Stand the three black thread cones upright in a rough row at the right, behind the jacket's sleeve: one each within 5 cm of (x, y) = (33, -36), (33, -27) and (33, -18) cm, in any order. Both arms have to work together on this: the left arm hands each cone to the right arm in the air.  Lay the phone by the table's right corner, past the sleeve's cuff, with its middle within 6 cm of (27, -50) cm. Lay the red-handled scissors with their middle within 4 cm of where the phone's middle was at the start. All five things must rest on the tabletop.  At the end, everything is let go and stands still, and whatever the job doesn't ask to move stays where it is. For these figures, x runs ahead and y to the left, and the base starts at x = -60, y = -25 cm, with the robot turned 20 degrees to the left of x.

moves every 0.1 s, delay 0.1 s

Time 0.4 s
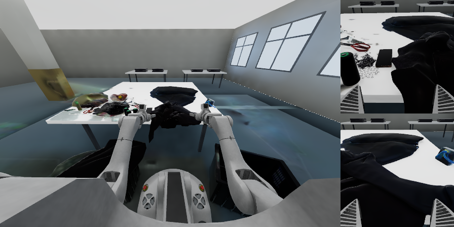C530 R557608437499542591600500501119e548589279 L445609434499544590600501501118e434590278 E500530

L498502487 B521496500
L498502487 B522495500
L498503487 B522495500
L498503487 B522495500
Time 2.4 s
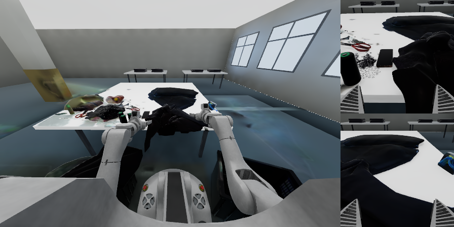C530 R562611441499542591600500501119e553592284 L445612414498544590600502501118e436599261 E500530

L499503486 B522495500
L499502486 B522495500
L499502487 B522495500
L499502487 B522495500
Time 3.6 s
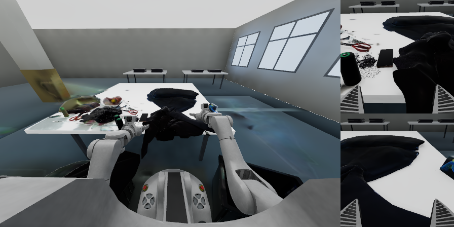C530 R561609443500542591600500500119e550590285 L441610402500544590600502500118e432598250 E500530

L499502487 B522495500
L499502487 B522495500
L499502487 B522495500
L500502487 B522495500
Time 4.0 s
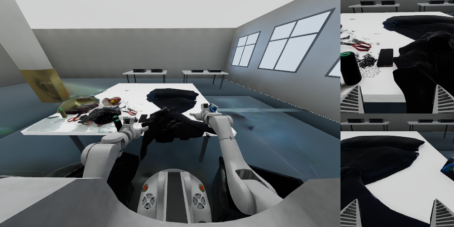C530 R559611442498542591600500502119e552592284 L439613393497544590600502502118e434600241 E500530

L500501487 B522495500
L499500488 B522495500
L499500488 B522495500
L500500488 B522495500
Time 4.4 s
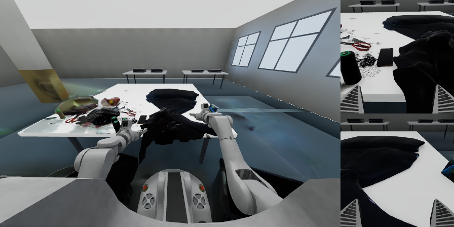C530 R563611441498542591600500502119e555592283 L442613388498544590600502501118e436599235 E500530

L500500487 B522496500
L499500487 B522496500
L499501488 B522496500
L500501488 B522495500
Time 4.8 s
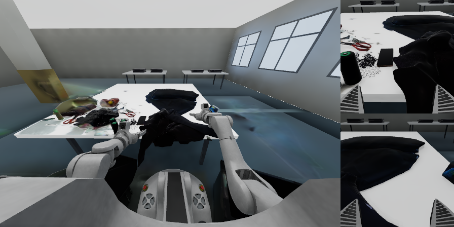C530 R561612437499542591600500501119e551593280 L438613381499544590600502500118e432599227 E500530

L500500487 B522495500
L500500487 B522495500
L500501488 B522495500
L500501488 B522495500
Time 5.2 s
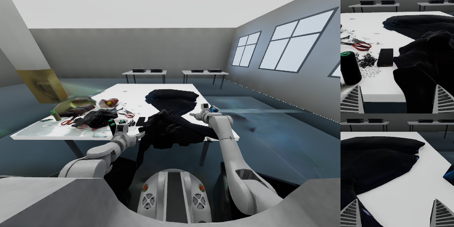C530 R561612443498542591600500502119e554593285 L439614379498544590600502502118e436598225 E500530

L500500487 B522495500
L499500487 B522495500
L499500488 B522495500
L500500488 B522496500
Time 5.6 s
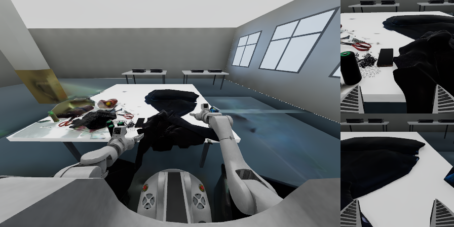C531 R563612439498542591600500502119e555593281 L440614370497544590600502502118e437596215 E500530

L500500487 B522496500
L500501487 B522496500
L500501487 B522495500
L500500488 B522495500
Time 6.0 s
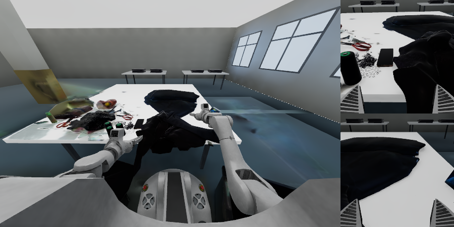C530 R561610440500542591600500500119e550591282 L436612369500544590600502499118e431591213 E500530

L499500488 B522495500
L499500487 B522495500
L500501487 B522495500
L500501487 B522495500
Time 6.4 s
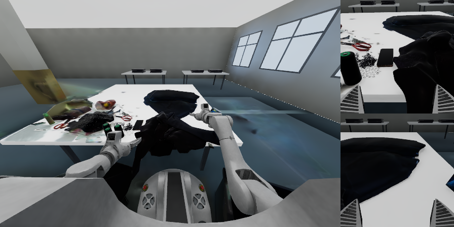C530 R560612440498542591600500502119e553593283 L436613363498544590600502502118e435590205 E500530

L499500487 B522495500
L499500488 B522495499
L500500488 B522496500
L500500487 B522496500
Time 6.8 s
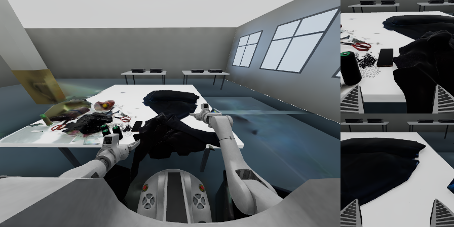C530 R562610439499542591600500501119e552591281 L435611358499544590600502500118e434585200 E500530

L499500487 B522496500
L500501492 B517496500
L501501497 B512497500
B507497500
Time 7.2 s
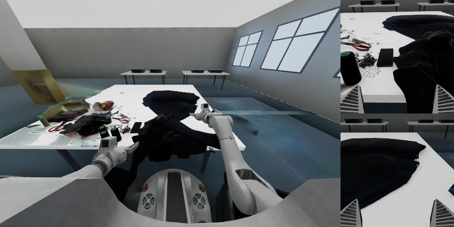C529 R561610441498542591600500502119e553591283 L435612355498544590600502501118e437581195 E500530

L502500500
L502499501
hold
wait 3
R490496495499495500463 L488501504500501500460
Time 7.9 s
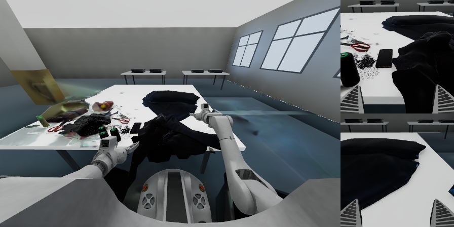C529 R561610441498542591600500502119e554591283 L435611355498544590600501501118e437581196 E500530

R480491489499490499463 L475502507499502500460
R468483481498484499482 L460503513499503500470
R460480475497480498500 L450503518499504500494
R459476473498479497500 L445503520500505500500
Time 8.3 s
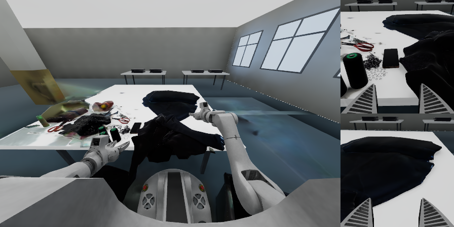C529 R551606435483544588598500519080e559592283 L423612358502545589600501498070e431583200 E500530

R459473474498479498500 L445502520500505500500
R459473474498479498500 L443501521500505500500
R459472475498478497500 L443500521500505500500
R459472475498478497500 L442501522500505501500
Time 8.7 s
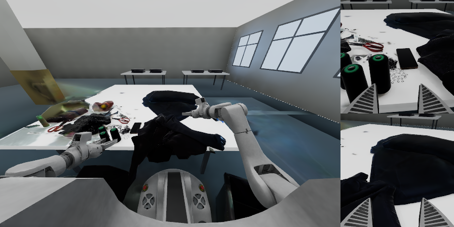C529 R532596423458548577588500548081e572589287 L400614364509546588600500490068e417583210 E500530

R461471476499479498500 L442503522499505501500
R461472476499479498500 L448514521500504500500
R462474477498480498500 L454524521500503501500
R473477484499485498500 L473528515
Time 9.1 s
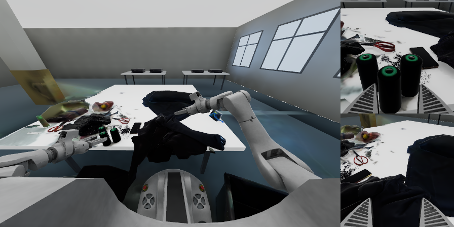C529 R514587411437552558568500573081e581582295 L379619372515547587599499484068e404579221 E500530

R480481490500489499500 L487525511
R490489496501494500500 L496516505
R497494501e507494504 L496505502
R499498501e506496502 L498501500
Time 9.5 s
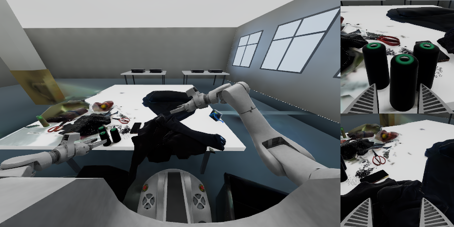C529 R507582407431553549558500581081e585576300 L375627376516547587599499483068e402579227 E500530

R501499502 L498502500
L498502500
L498502500
L498502500
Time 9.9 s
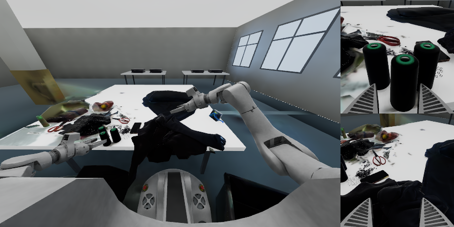C529 R507581407431552550558500581081e586576300 L375627376515547587599500483068e402579227 E500530

hold
hold
hold
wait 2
L505509508500498500513
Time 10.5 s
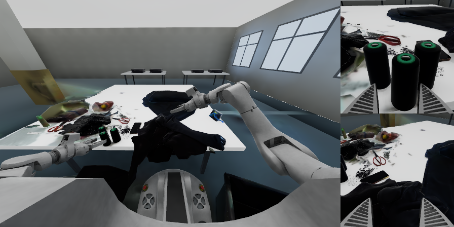C529 R507581407431552549558500581081e586575300 L374627376515547587599500483068e402580227 E500530

L509517516500496500513
L512519519501495499508
L511518519501494499500
L507510512500496499460
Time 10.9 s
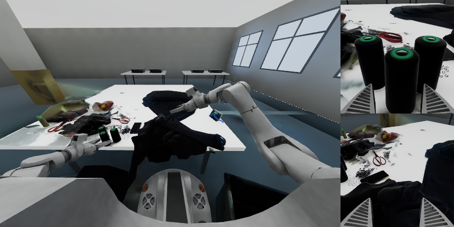C529 R507581407431552549558500581081e586575300 L378634381510547588599500489080e405583230 E500530

L502502504500499499460
L500500500500500500460
L500500500500500500460
L500500500500500500460
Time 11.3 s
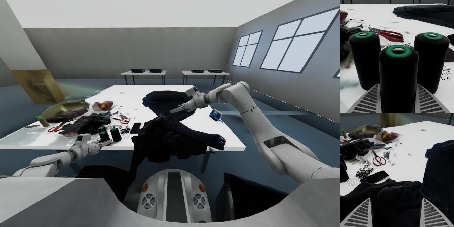C529 R507581407431552549558500581081e586575300 L379636384508547588600500491056e407585232 E500530

L500500500500500500460
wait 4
L500485495
L499471490
L503454484
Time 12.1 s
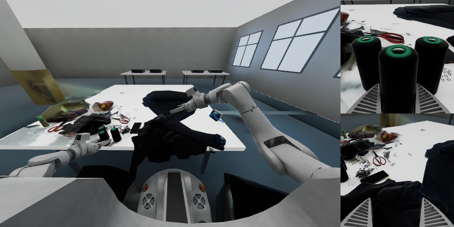C529 R507581407431552549558500581081e586575300 L378632382508547588600500491056e406584230 E500530

L506443481
L527447489500505500490
L545456499500508500490
L558473510500509499490
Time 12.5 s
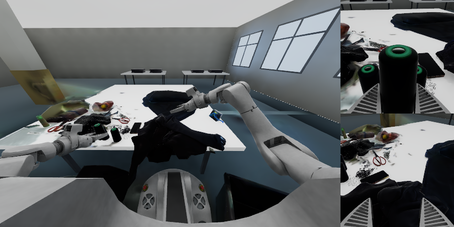C529 R507581407431552549558500581081e586575300 L384611377510547588599500488056e404582226 E500530

L563487518500510499490
L565493522500510499490
L563493523500510500490
L564493523500510500490
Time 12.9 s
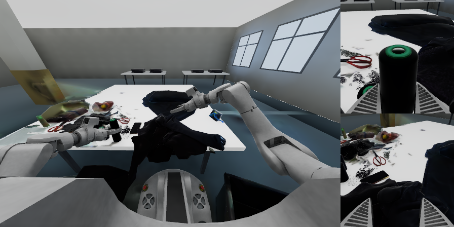C529 R507581407431552549558500581081e586575300 L409607384523547585597500474056e404582232 E500530

L563493524501509500490
L562492524501509500490
L561493524501509500490
L559493524501509500490
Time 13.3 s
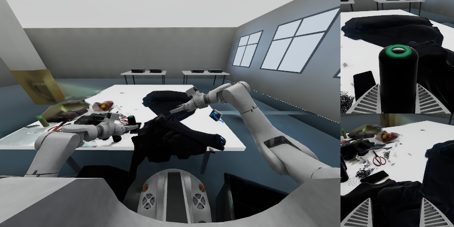C529 R507581407431552549558500581081e586575300 L436606393535547581592499461056e404584245 E500530

L558494524500509500490
L558493525500509501490
L558492525501509501490
L558492526501509500490
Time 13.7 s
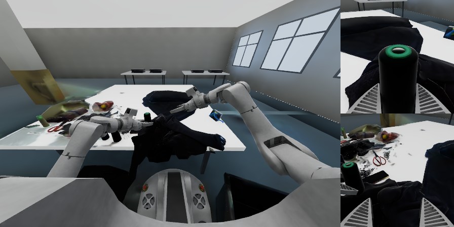C529 R507581407431552549558500581081e586575300 L462605401546548575586499448056e406584261 E500530

L559492526501509500490
L559490527502508500490
L559490527502508499490
L547491521501507499490
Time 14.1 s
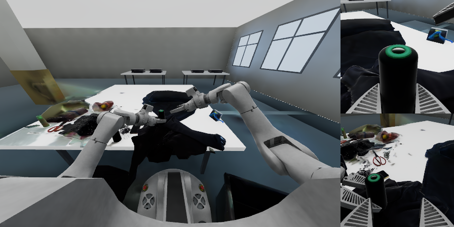C529 R507581407431552549558500581081e586575300 L488604410555548568578499437056e411582277 E500530

L534491517501505500490
L517494510
L506496504
hold
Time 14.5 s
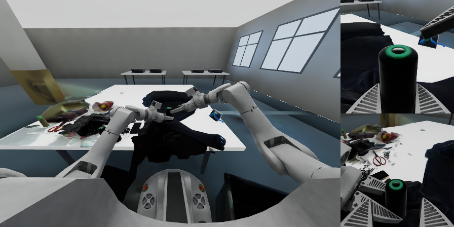C529 R507581407431552549558500581081e586575300 L499602415559547565574500433056e416580287 E500530

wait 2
R492506506
R484511511
R479513515
R478513517
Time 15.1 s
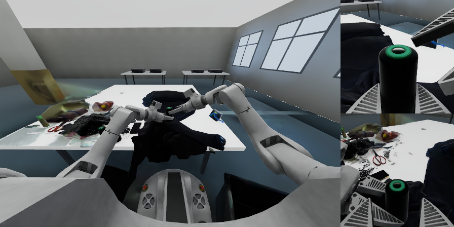C529 R504584409431553549558500582081e584576301 L499602415559547565574500433056e416580287 E500530

R479512516500500499500
R481510514e488495509
R490503509500500500460
R497499503500500501460
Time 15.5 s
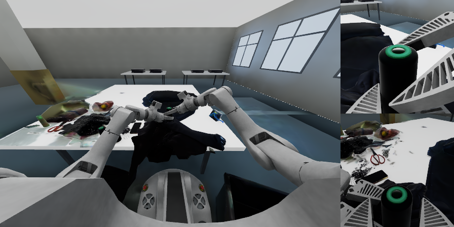C529 R496590415431554549558500582072e578575304 L499602415559547565574500433056e416580287 E500530

R499498501500500500460
R499499500500500500460
R499499500500500500460
R499499500500500500460
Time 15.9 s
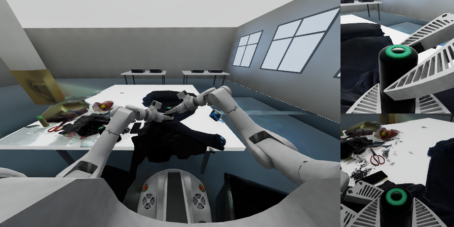C529 R495590415431554549558500582052e578575304 L499602416559547566574500433056e416580287 E500530

L500501500499500500531
L500501500499500500531
L500501500500500500528
L500501499500500500506
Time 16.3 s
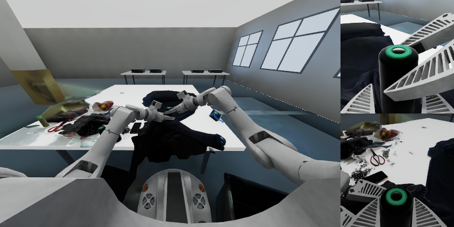C529 R495589415431553549558500582052e578575304 L499602416559547566574500433081e416580287 E500530

hold
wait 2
R513502504500503500490 L489501489
R527504508500507500490 L478501478
R547509514500512500490 L462505467499497500500
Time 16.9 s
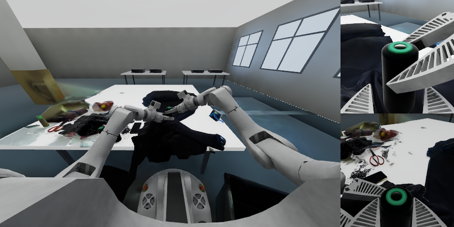C529 R497589416432553551560500580052e578575304 L496601413559546566574500433084e414581284 E500530

R557513515500515500490 L451509461499494500500
R563516516499516500490 L445514463499490500500
R563516515499516500490 L443518468498487500500
R563515516499516499490 L442518470498485500500
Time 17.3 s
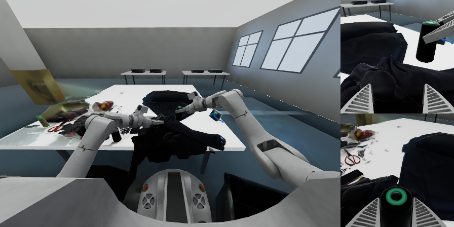C529 R516591422442552562573500569052e581579299 L478601403553546572580501440084e408584268 E500530

R563515516499516499490 L442517471498485499500
R563514516499516500490 L441517472498485499500
R563514516499516500490 L440516473499485500500
R562516516499516500490 L440515473499484500500
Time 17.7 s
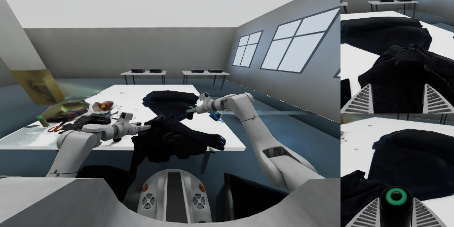C529 R541594429457552573586499551052e583581295 L453606393536546581591500459084e409588247 E500530

R563515516499516500490 L439514474499484500500
R562514516499516500490e502501498 L439514474499484500500e510498459
R562512517500516500490e502499500 L438513475500484500500e511497462
R563511517500516500490 L439516480500486499500
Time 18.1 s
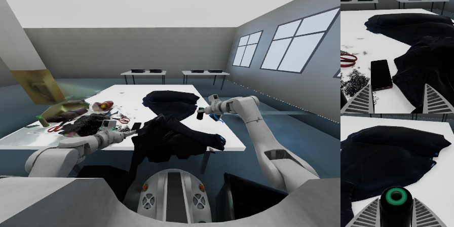C529 R569600437477554581596500527052e582582294 L424611381514547587599500484084e414589229 E500530

R562511517500516500490 L439519486500486499500
R559516517501516500490 L444528502500489499500
R557522517501515501490 L447534515500492500500
R535536510500509501490 L460528521500496501500
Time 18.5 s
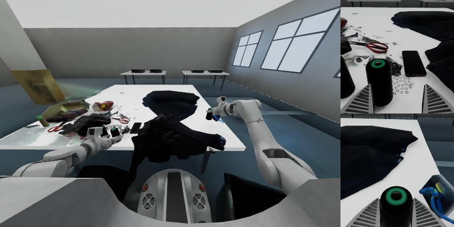C529 R593606443495553584600500506052e580581296 L401621379500547588600499501084e417589223 E500530

R517544505500504500490 L474519522
R507540500 L489509514
R503532498 L495501506
R501520499 L499498502
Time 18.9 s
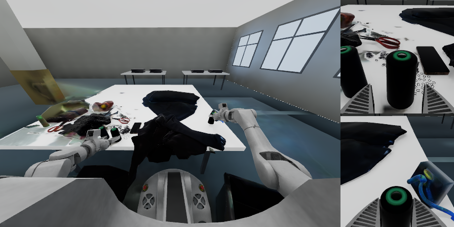C529 R600619446500553585600500500052e579583295 L392628385497547588600500503084e414589228 E500530

R500514499
R500509499
R500508499
R501506499
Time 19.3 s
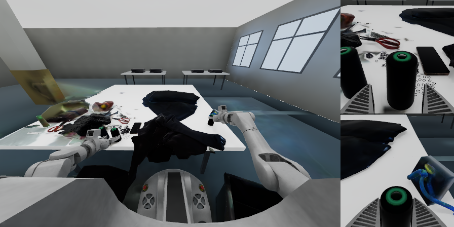C529 R600623446500553585600500500052e578583294 L391628385497547588600500503084e414589228 E500530

R501505499
R501505499
R500505499
R500505498
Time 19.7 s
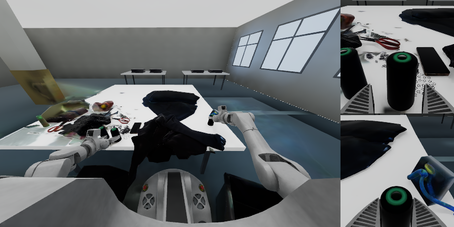C529 R600623446500553585600500500052e578583294 L391627385497547588600500503084e414589228 E500530

R501505498
R501504498
R500504498
R500504498
R501504499499500500531 L501506507
R501504499499500500531 L502511513
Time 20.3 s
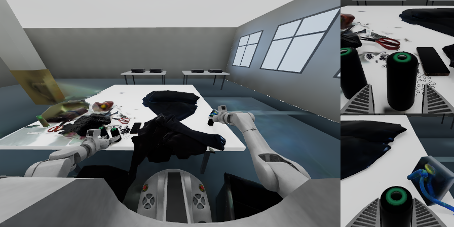C529 R600624446500553585600500500053e578583294 L392628385497547588600500503084e414589229 E500530

R500504498499500500528 L502513517
R500500500500500500506 L501514519500501500500
R500491488 L501513518
R501484476 L501511516
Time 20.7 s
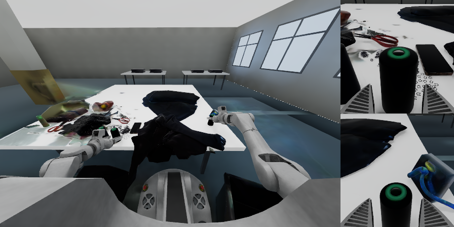C529 R600624445500553585600500500081e578584293 L393634392498547588600500502084e414590234 E500530

R496476462500499500500 L500505509500500500460
R488471453500497500500 L498501503500499500460
R469472461500491500500 L499500501500499500460
R453476471500486500500 L499500500500500500460
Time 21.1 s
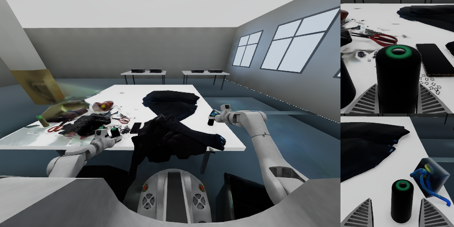C529 R595614431497553585600500504081e581589284 L393636395499547588600500502063e414591238 E500530

R445478480500483500500 L500500500500500500460
R441479484500482500500 L500500500500500500460
R442478486500483500500 L500486500
R442475487500483500500 L500471500
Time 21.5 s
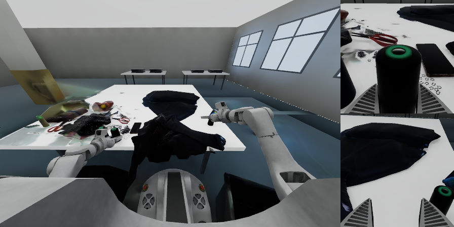C529 R573606422477553581596500527081e586589281 L393635395499547588600500502063e413590238 E500530

R441474488501482500500 L502452501
R442473488501483500500 L506441502501501499490
R442473489501483500500 L524443506501505500490
R442472489501482500500e514481520 L540451509500508500490
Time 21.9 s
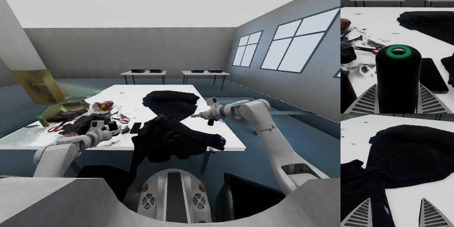C529 R551599417460554574588500547081e590586284 L394620395499547588600500502063e411589239 E500530

R443472489501483500500e514479522 L555469512500512499490
R447470491502484500500 L561482514501513500490
R445470491502483500500 L564492513500513500490
R445470491501483500500 L564493512500513499490
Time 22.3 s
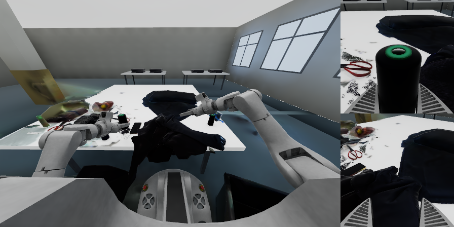C529 R524590410441554560571500570081e593578293 L416607400513547587599500486063e408587248 E500530

R457473494501487501500 L564493513501513499490
R468476497502491501500 L564494513501513500490
R482486499502495501500 L563494513500513500490
R492491501e506493504 L562492514500513500490
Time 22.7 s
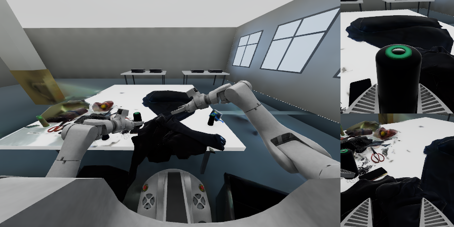C529 R508583407432554549559500581081e592572300 L443606404529548583595500468063e408587256 E500530

R498496501e508494502 L561492514501513499490
R502496503 L562493513501513499490
R501496502 L563493514501513499490
R499497501 L562491515501513499490e503487538
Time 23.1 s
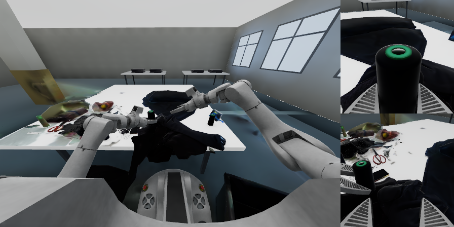C529 R507582407431554549558500582081e594571301 L469605409544548576587499451063e409584269 E500530

R499497501 L560490515501512500490e505486538
R499498501 L557490515501511500490
Re507494501 L545490513501509499490
Re508494501 L534491510501507499490
